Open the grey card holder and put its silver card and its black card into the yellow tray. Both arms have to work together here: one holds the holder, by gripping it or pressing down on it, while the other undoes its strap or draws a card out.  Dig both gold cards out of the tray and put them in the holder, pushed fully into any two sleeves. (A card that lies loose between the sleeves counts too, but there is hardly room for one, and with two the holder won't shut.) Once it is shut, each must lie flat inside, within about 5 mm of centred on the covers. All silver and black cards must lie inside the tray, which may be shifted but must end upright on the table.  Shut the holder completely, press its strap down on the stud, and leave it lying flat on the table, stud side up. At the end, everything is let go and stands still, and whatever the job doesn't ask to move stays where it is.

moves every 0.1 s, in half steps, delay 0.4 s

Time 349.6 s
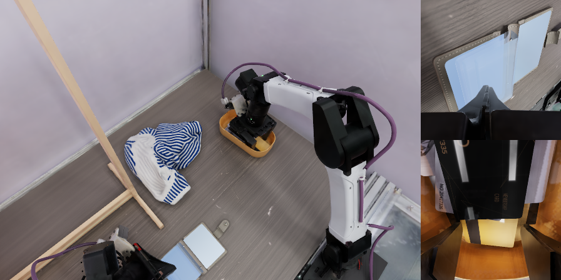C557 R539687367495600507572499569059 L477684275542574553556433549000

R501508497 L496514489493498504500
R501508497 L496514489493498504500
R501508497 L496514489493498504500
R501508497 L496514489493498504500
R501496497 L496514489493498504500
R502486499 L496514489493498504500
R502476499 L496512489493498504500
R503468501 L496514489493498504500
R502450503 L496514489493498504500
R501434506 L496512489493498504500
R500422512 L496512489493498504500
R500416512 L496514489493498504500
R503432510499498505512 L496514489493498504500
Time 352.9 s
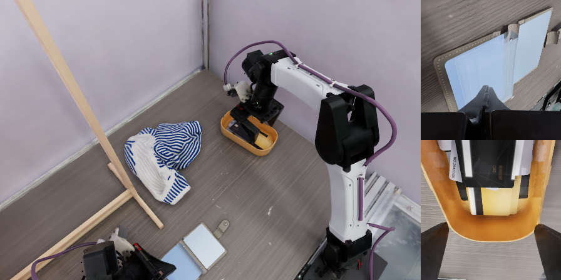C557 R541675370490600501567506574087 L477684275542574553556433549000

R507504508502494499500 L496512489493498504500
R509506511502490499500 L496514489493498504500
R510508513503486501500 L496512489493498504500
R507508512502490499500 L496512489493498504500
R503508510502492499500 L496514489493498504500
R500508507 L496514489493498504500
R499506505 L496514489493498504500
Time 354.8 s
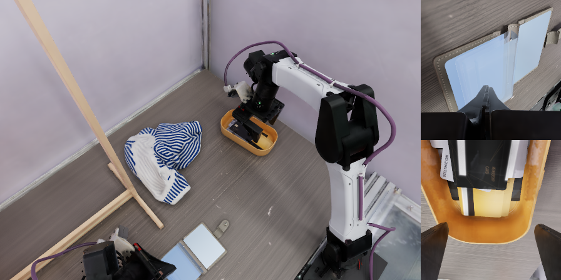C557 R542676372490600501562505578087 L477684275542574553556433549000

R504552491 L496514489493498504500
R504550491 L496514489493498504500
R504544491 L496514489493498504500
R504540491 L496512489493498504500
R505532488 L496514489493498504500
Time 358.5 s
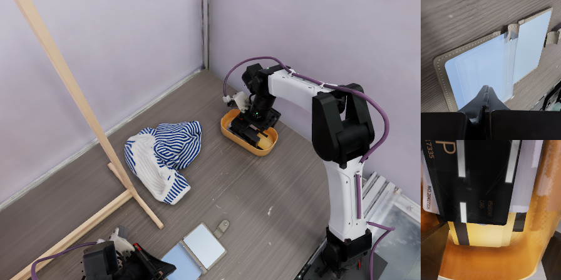C557 R542688371491600500562506578087 L477684275542574553556433549000

R498492504 L496512489493498504500
R498492504 L496514489493498504500
R498492504 L496514489493498504500
R498494504 L496514489491498505500
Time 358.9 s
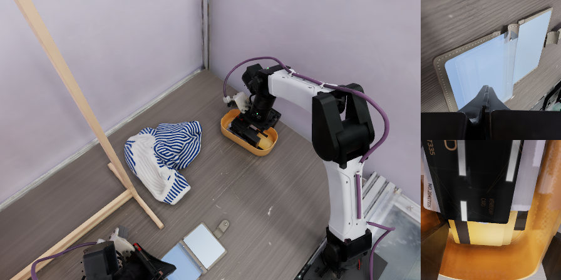C557 R543688371491600500562506578087 L477684275542574553556433549000

R498494504 L496514489493498504500
R498494504 L496512489493498504500
R498494504 L496512489493498504500
R498494504 L496514489493498504500
R499496503 L496514489493498504500
L496514489493498504500
L496514489493498504500
L496512489493498504500
L496514489493498504500
R499504503 L496514489493498504500
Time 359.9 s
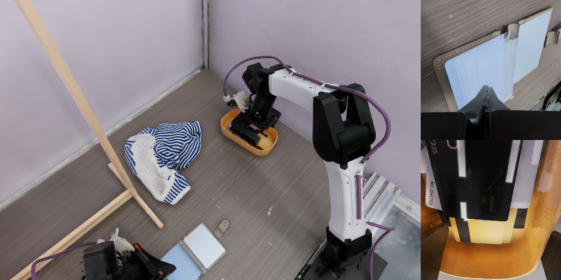C557 R542687371490600500562506578087 L477684275542574553556433549000

R501508502 L496514489493498504500
R500510500 L496514489493498504500
R500514500 L496514489493498504500
R499518498 L496514489493498504500
R501520497 L496514489493498504500
R501520495 L496514489493498504500
R502520492 L496514489493498504500
R504518491 L496514489493498504500
R504518491 L496514489493498504500
R502516492 L496512489493498504500
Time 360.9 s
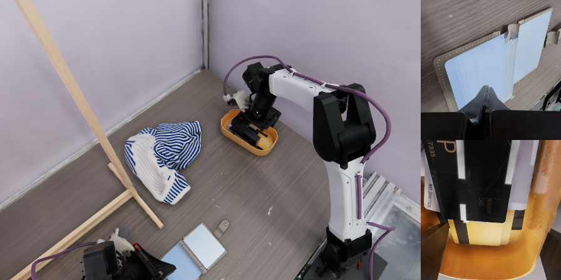C557 R542687372490599502562505578087 L477684275542574553556433549000

R501512495 L496514489493498504500
R501508497 L496514489493498504500
R501508497 L496514489493498504500
R501508497 L496514489493498504500
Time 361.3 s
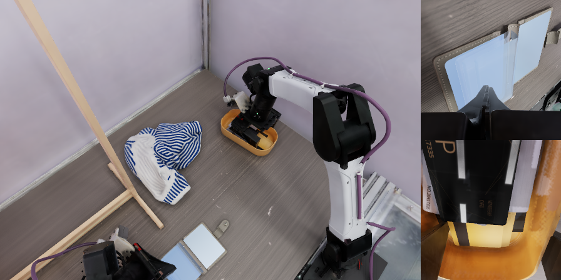C557 R542688371490599501562506578087 L477684275542574553556433549000

R501508497 L496514489493498504500
R501508497 L496514489493498504500
R501506497 L496514489493498504500
R501508497 L496512489493498504500
R501506497 L496514489493498504500
R501506497499500498495 L496514489493498504500
R501506497499500498495 L496514489493498504500
R501506497499500498490 L496514489491498505500
R500506496497500499492 L496512489493498504500
R500506496497500499494 L496514489493498504500
R501506497 L496514489493498504500
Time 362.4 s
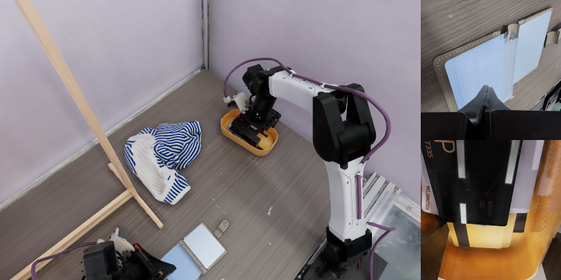C557 R543688371490600501562505578085 L477684275542574553556433549000

R501506497 L496512489493498504500
R501506497 L496514489493498504500
R501506497 L496514489493498504500
R501506497 L496514489493498504500
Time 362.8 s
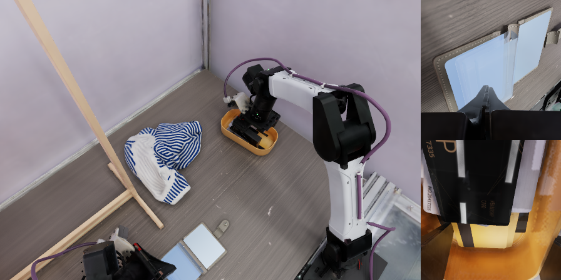C557 R543688371490599501562505578077 L477684275542574553556433549000

R501506497 L496512489493498504500
R501504497 L496514489493498504500
R499504498 L496512489493498504500
R499504498 L496512489493498504500
R500504500 L496514489493498504500
R500504500 L496514489493498504500
R500500500 L496514489493498504500
R501496502 L496512489493498504500
R501494502500500500506 L496514489493498504500
R502490503500500500506 L496514489493498504500
R501464502500500500505 L496514489493498504500
R499440503 L496514489493498504500
R500416504 L496514489493498504500
R499394510 L496514489493498504500
R498412504506500499495 L496514489493498504500
R499434491507500496495 L496514489493498504500
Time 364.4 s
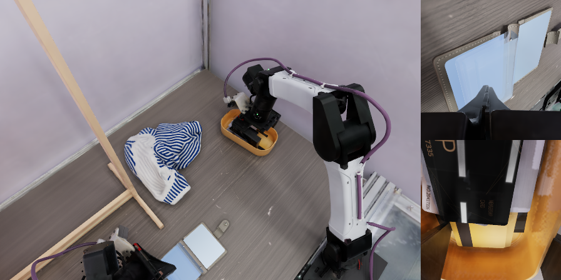C557 R543688371490600500562506578082 L477684275542574553556433549000

R500452484509500495490 L496514489491498505500
R501454486513502495490 L496514489493498504500
R498452485516502495490 L496514489493498504500
R493446492521502497490 L496514489493498504500
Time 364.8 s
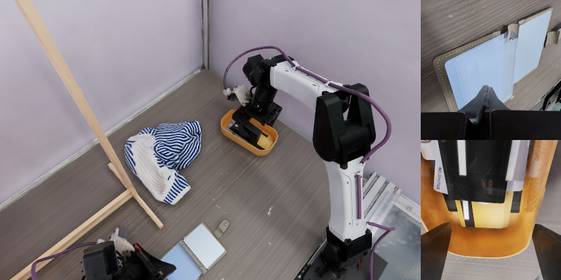C557 R542680372491600499562506578078 L477684275542574553556433549000

R490462503521502500491 L496514489493498504500
R492478509519502501494 L496514489493498504500
R492492514517502502500 L496514489493498504500
R493496516517502502500 L496514489493498504500
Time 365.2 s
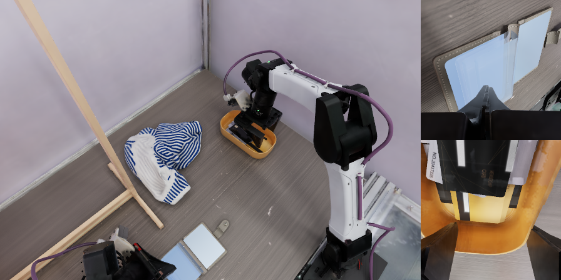C557 R544681368495600497562505578067 L477684275542574553556433549000

R491492517517502502500 L496514489493498504500
R490484519515502503500 L496514489493498504500
R490480519515502503500 L496514489493498504500
R491482517514502504500 L496514489493498504500
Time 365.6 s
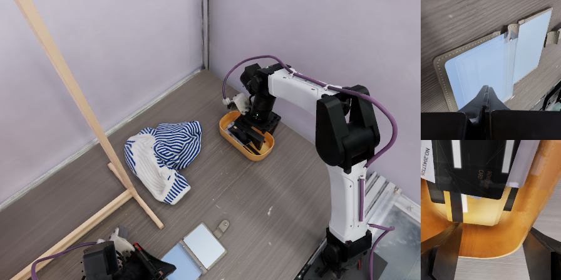C557 R544684366496600499562503578060 L477684275542574553556433549000

R492486514513502502500 L496514489493498504500
R494490513513502502500 L496514489493498504500
R493488516513502502500 L496514489493498504500
R494486513510502501500 L496514489493498504500
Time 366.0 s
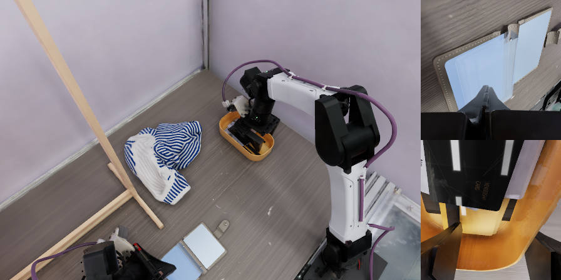C557 R543686367495600501562502578060 L477684275542574553556433549000

R494486513510502501500 L496512489493498504500
R494486513510502501500 L496514489493498504500
R494486513510502501500 L496514489493498504500
R494486513510502501500 L496514489493498504500
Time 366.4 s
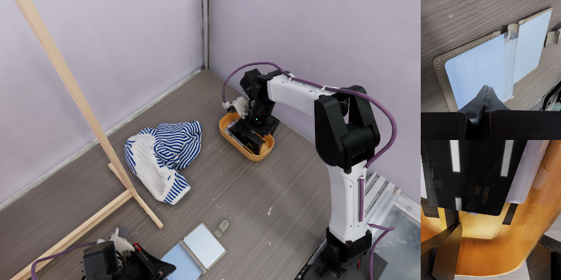C557 R543688367495600501562502578060 L477684275542574553556433549000

R494486513510502501500 L496514489493498504500
R494486513510502501500 L496514489493498504500
R494486513510502501500 L496514489493498504500
R494462513510502501500 L496514489493498504500
R494438513510502501500 L496512489493498504500
R495414515510502501500 L496512489493498504500
R494392517512502500500 L496514489493498504500
R494402517513502502500 L496514489491498505500
R499420510510502501500 L496514489493498504500
R501440502509502499500 L496514489493498504500
R500444504510502501500 L496514489493498504500
R497444511513502502500 L496512489493498504500
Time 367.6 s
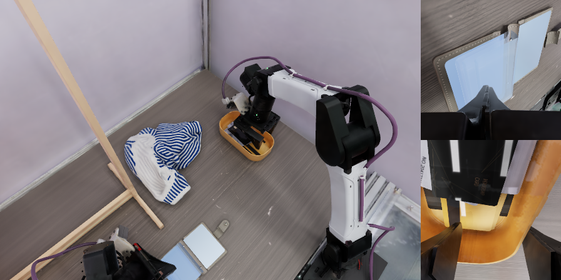C557 R543683368495600502562502578060 L477684275542574553556433549000

R496444514514502504500 L496514489491498505500
R496448514514502504500 L496514489493498504500
R497458511513502502500 L496514489493498504500
R499478505507502500500 L496514489493498504500
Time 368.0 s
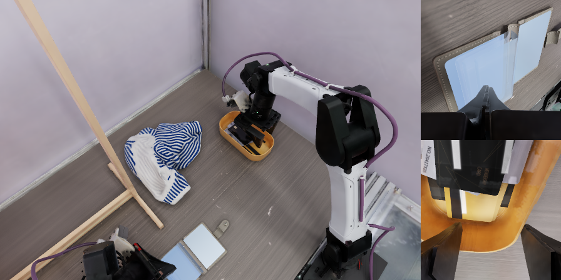C557 R543681367496600500562503578060 L477684275542574553556433549000

L496514489493498504500
R499512498 L496514489493498504500
R499514498 L496514489493498504500
R499512498 L496514489493498504500
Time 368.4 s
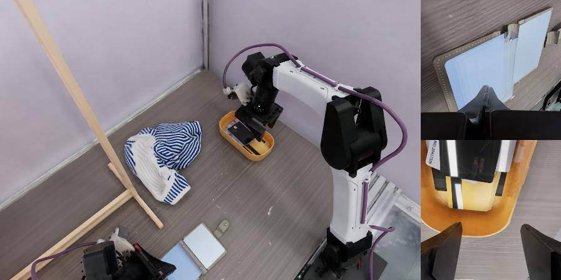C557 R543673369494600506563499578060 L477684275542574553556433549000

R499512498 L496514489493498504500
R499512498 L496512489493498504500
R499512498 L496514489493498504500
R500512500 L496514489493498504500
R500512500 L496514489493498504500
R500508500 L496514489491498505500
L496514489493498504500
L496514489493498504500
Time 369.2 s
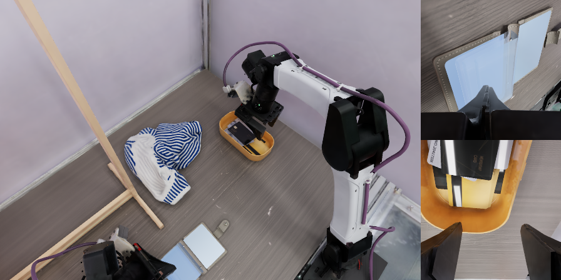C557 R542673369494600507563498578060 L477684275542574553556433549000

L496512489493498504500
L496514489493498504500
R494502494501506502500 L496514489493498504500
R489504488501510502500 L496514489493498504500
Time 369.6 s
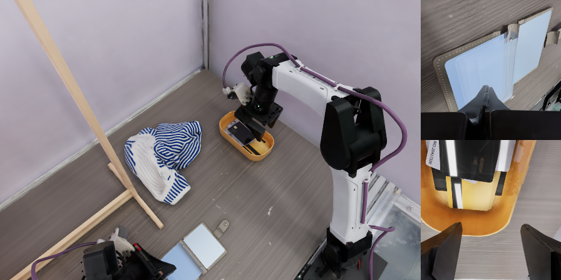C557 R543674369495600506563499578060 L477684275542574553556433549000

R485506481500516500500 L496514489491498505500
R483506475500518500500 L496514489491498505500
R485502474500520500500 L496514489493498504500
R486500476503522501500 L496512489493498504500
R493494483503518501500 L496514489493498504500
R498490492505512501500 L496514489493498504500
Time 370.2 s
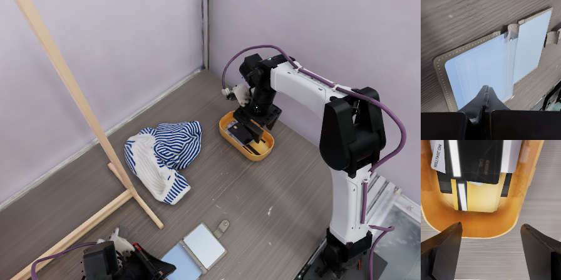C557 R541675367495600505566499575060 L477684275542574553556433549000

R499498498506508503500 L496514489493498504500
R503512501506504503500 L496514489493498504500
R502514499505502501500 L496514489493498504500
R501512502505502501500 L496514489493498504500
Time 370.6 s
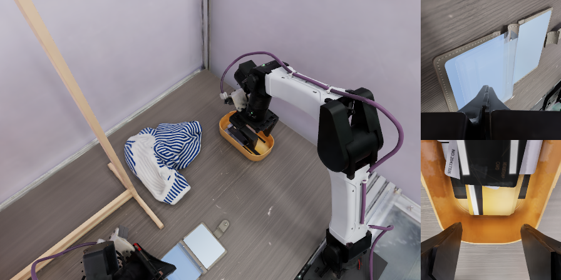C557 R539678364497600503572500570060 L477684275542574553556433549000

R500510504508502502500 L496512489493498504500
R502512503505502501500 L496514489493498504500
R503514501 L496514489493498504500
R502508503 L496514489493498504500
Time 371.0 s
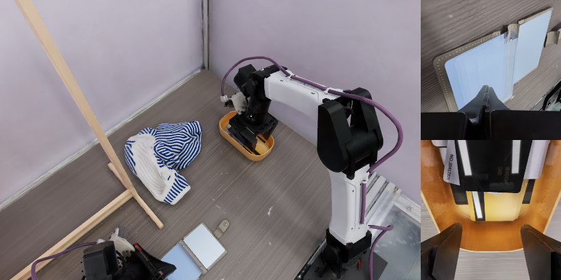C557 R539681363497600503573500568060 L477684275542574553556433549000

R501512502 L496514489493498504500
R503514498 L496514489491498505500
R505516497 L496514489493498504500
R505512497 L496514489493498504500
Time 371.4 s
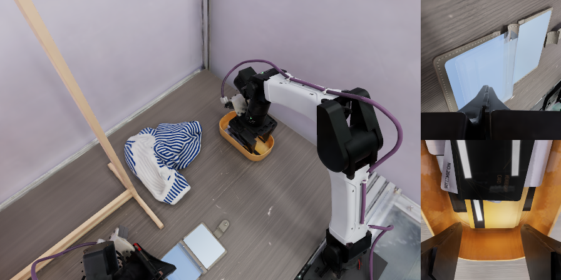C557 R539683364496600505574500568060 L477684275542574553556433549000

R505508497 L496514489493498504500
R503504498 L496514489493498504500
R505504497 L496514489493498504500
R505504497 L496514489493498504500
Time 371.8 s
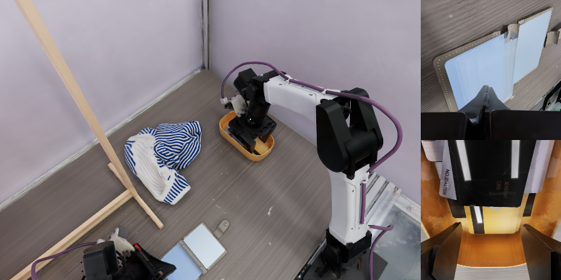C557 R538684364495600506574499568060 L477684275542574553556433549000

R503502498 L496514489493498504500
L496514489493498504500
R501496502 L496514489493498504500
R501496502 L496514489493498504500
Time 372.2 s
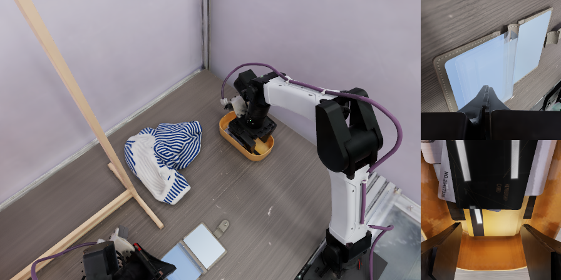C557 R539686364496600506574499568060 L477684275542574553556433549000

L496514489493498504500
L496514489491498505500
L496514489493498504500
L496514489493498504500
L496514489493498504500
L496514489493498504500
L496514489493498504500
L496514489493498504500
L496512489493498504500
L496514489493498504500
L496512489493498504500
L496514489491498505500
L496514489493498504500
L496512489493498504500
L496514489491498505500
L496514489491498505500
R498500501 L496514489493498504500
R498504501 L496512489493498504500
R498506501 L496514489493498504500
R498508501 L496512489493498504500
R498512501 L496514489491498505500
R500514500 L496514489493498504500
R499516498 L496514489493498504500
R501520497 L496514489493498504500
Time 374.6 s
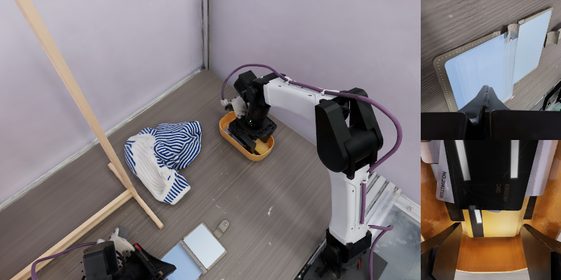C557 R539686364496600506574499568060 L477684275542574553556433549000

R501520495 L496512489493498504500
R501520495 L496514489493498504500
R502520492 L496514489493498504500
R504518491 L496514489491498505500
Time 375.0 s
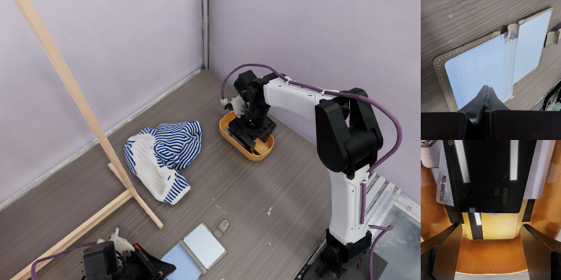C557 R538686365495600508574498567060 L477684275542574553556433549000

R504518491 L496512489493498504500
R504518491 L496512489493498504500
R504518491 L496514489493498504500
R503516494 L496514489493498504500
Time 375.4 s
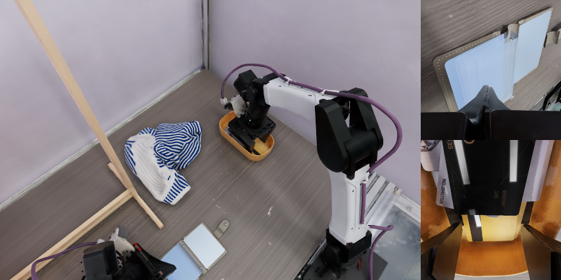C557 R538686365495600508574498567060 L477684275542574553556433549000

R502512496 L496514489491498505500
R501510497 L496514489491498505500
R501508497 L496512489493498504500
R501506497 L496512489493498504500
R501504497 L496514489493498504500
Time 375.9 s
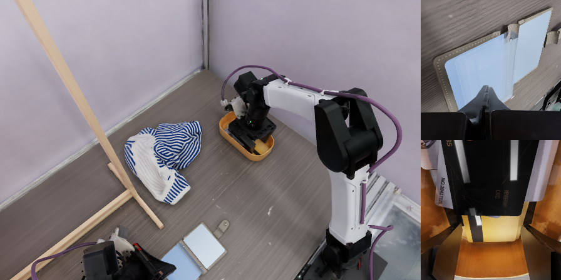C557 R538687364495600507574499567060 L477684275542574553556433549000

R501504497 L496514489491498505500
R501504497 L496514489491498505500
R499504498 L496514489493498504500
R499504498 L496514489493498504500
R499504498 L496514489493498504500
L496514489491498505500
R500504500500500500495 L496512489493498504500
R499504498500500500495 L496514489493498504500
R499504498500500500490 L496514489491498505500
R499504498498500501490 L496514489493498504500
R498502497498500501492 L496514489493498504500
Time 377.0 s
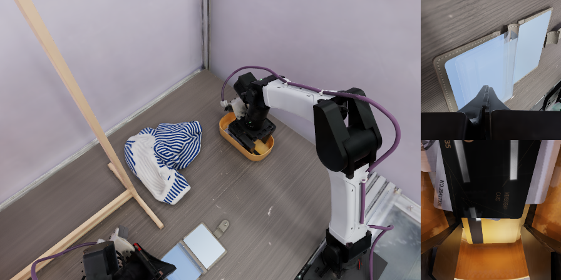C557 R539688364496600507574498567059 L477684275542574553556433549000

R498502497498500501493 L496514489493498504500
R498502497498500501495 L496514489493498504500
R498502497498500501495 L496514489491498505500
R498502497498500501505 L496514489493498504500
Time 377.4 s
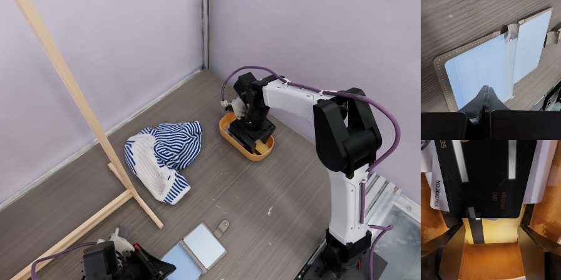C557 R539688364497600508574497567053 L477684275542574553556433549000

R498502497 L496514489491498505500
R498502497 L496514489491498505500
R498502497 L496514489493498504500
R498502497 L496514489493498504500
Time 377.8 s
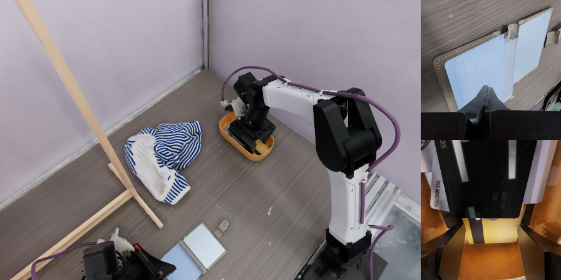C557 R539688364497600508574497567053 L477684275542574553556433549000

R498502497 L496514489491498505500
R498502497 L496514489493498504500
R498502497 L496512489493498504500
R498490497 L496514489491498505500
R498478497 L496514489491498505500
R498460497 L496512489493498504500
R496444500 L496514489493498504500
R496426500 L496514489491498505500
R496412505 L496512489493498504500
R495404503505498504500 L496514489493498504500
R497398502505498504500 L496514489493498504500
R496394500505498504500 L496514489491498505500
R497388502506498506500 L496514489491498505500
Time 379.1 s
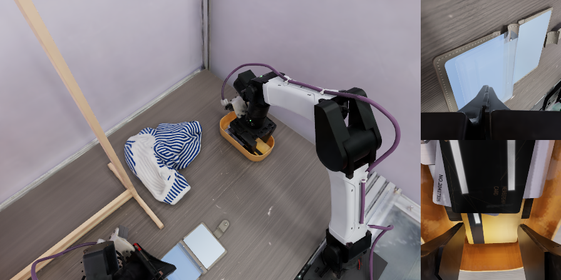C557 R539684364498600505574498567053 L477684275542574553556433549000

R497406499507498505500 L494512490493498504500
R500426496506498506500 L496514489493498504500
R478444441505498504500 L496514489493498504500
R453446395507498505500 L496514489491498505500
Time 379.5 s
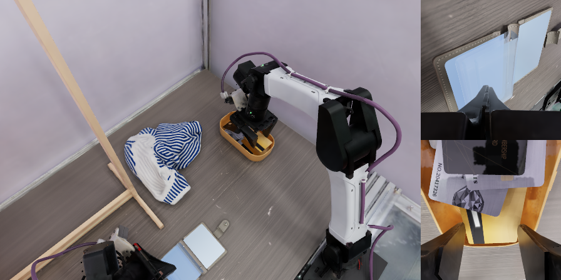C557 R539677365498600505574498567053 L477684275542574553556433549000

R431448353508498507500 L496512489493498504500
R418442342514500508500 L496514489493498504500
R418452354516496512500 L496514489493498504500
R423470359514490513500 L496514489491498505500
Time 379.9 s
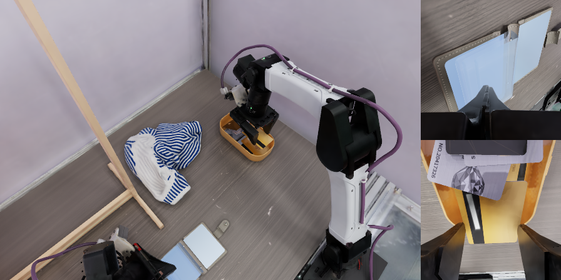C557 R538673362499600502574499567053 L477684275542574553556433549000

R428488359511476512500 L496514489491498505500
R428496359511468512500 L496514489491498505500
R424498361510460513500 L496514489493498504500
R421498363509458516500 L496512489493498504500
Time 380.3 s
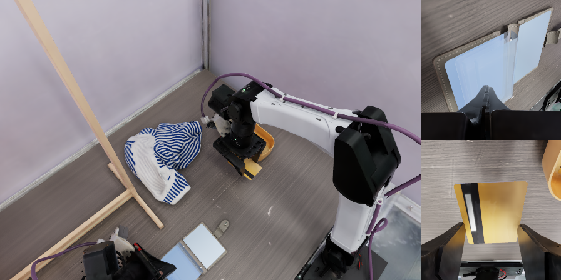C557 R524671331499600501567500574053 L477684275542574553556433549000

R430498395509468516500 L496512489493498504500
R440502424509480516500 L496514489491498505500
R451506459507494512500 L496514489493498504500
R460516479505502509500 L496514489493498504500
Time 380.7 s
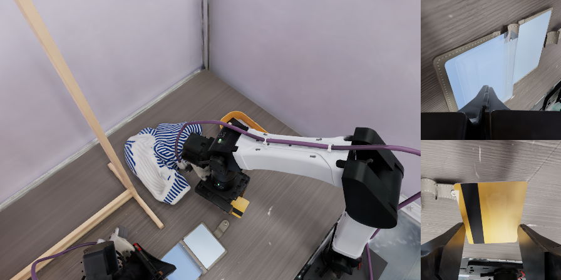C557 R515675309499600501551500586053 L477684275542574553556433549000

R465520488506504506500 L496512489493498504500
R464518486507502508500 L496512489493498504500
R462514483505502509500 L496514489491498505500
R460514484505502509500 L496514489493498504500
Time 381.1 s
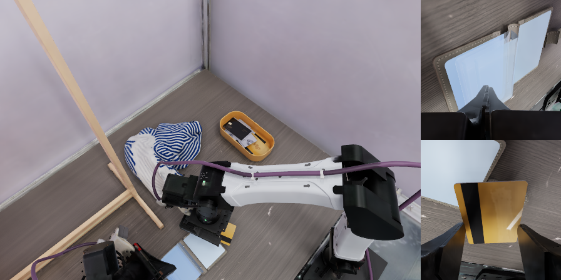C557 R507679294496600501539501592053 L477684275542574553556433549000

R470504492505502509500 L496514489491498505500
R475492501505502509500 L496514489493498504500
R481480507506502510500 L496514489493498504500
R482476508506502510500 L496514489491498505500
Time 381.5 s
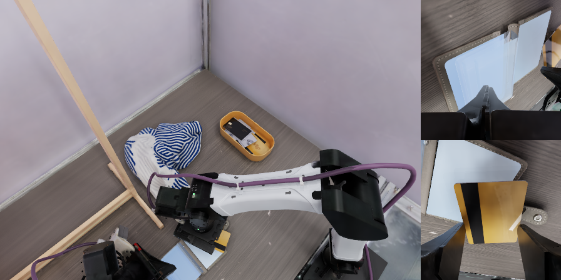C557 R504684291496600501540500592053 L478684275542574553556433549000

R484476509506500510500 L496514489491498505500
R484476509507500508500 L496514489491498505500
R486478508505500509500 L496514489493498504500
R487478505505500509500 L496514489493498504500
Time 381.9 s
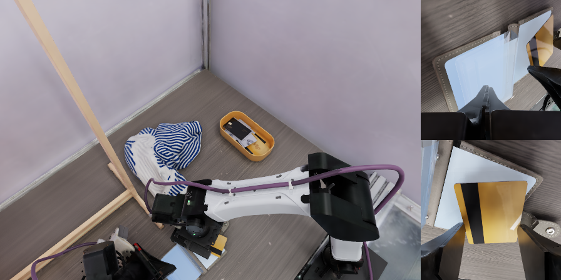C557 R502686289496600501540501591053 L478684275542574553556433549000

R486478504502500508500 L496514489491498505500
R488480503502500508500 L496514489491498505500
R489484502 L496514489493498504500
R496492500 L496512489493498504500
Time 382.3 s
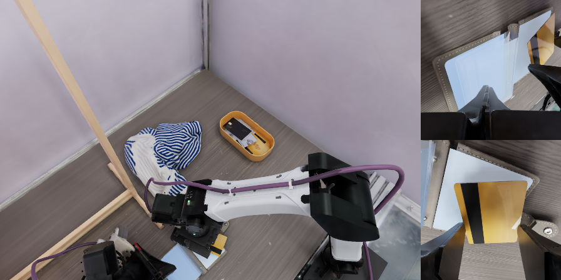C557 R502686290496600503541499591053 L478684275542574553556433549000

L496512489493498504500
R502502499 L496514489493498504500
R502504499 L496514489491498505500
R502504499 L496514489491498505500
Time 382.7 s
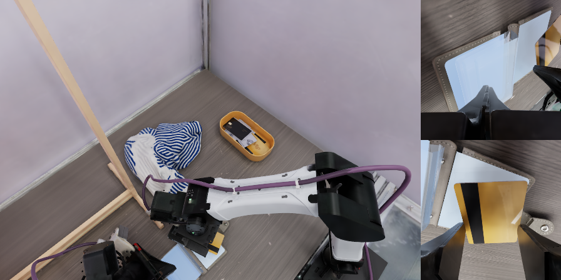C557 R500683290492600504541499591053 L478684275542574553556433549000

L496514489493498504500
L496514489493498504500
L496514489491498505500
L496514489491498505500
L496512489493498504500
L496512489493498504500
L496514489491498505500
L496514489491498505500
L496514489493498504500
R498506497499500494500 L494512490493498504500
R496510493498502489500 L496514489491498505500
R492512491499502487500 L496512489493498504500
R499514491499502487500 L496514489493498504500
R508514493499502487500 L496512489493498504500
R510510497499502491500 L496514489491498505500
R505510497500502493500 L496514489491498505500
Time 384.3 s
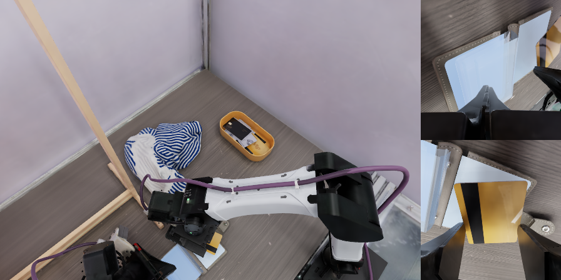C557 R498683290492600504541500591053 L478684275542574553556433549000

R504510495500502493500 L496514489491498505500
R505510497500500493500 L496514489493498504500
R506510499 L496514489493498504500
R508508502 L496514489493498504500
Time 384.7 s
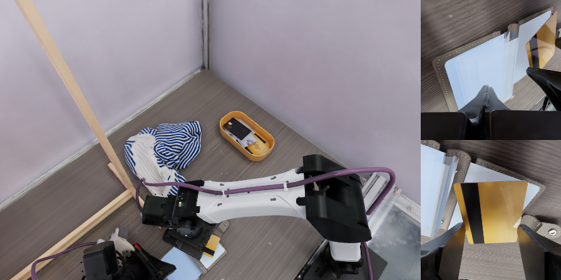C557 R497684289495600503541499591053 L478684275542574553556433549000

R508508502 L496514489491498505500
R508508502 L496512489493498504500
R508508502 L496514489493498504500
R505504501 L496514489491498505500
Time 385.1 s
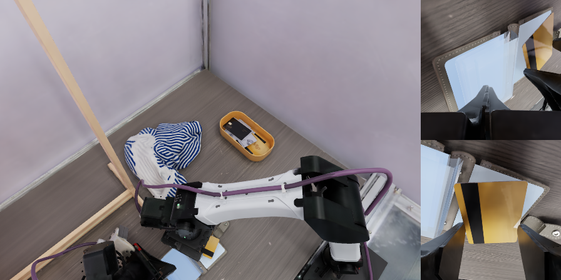C557 R497684288496600503541499591053 L478684275542574553556433549000

L496514489493498504500
L496514489491498505500
L496514489493498504500
L496514489493498504500
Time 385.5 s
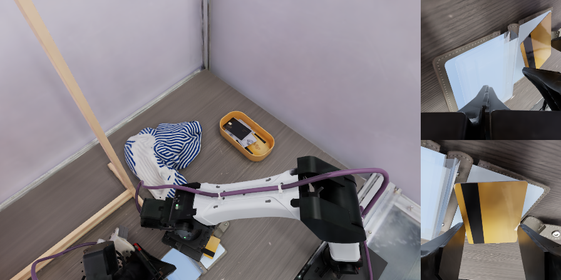C557 R498685288498600504541498591053 L478684275542574553556433549000

L496514489491498505500
R497500499 L496514489491498505500
R495500496 L496514489493498504500
R493500495 L496514489493498504500
R493502492 L496514489491498505500
R493502492 L496514489491498505500
R495502491 L496514489493498504500
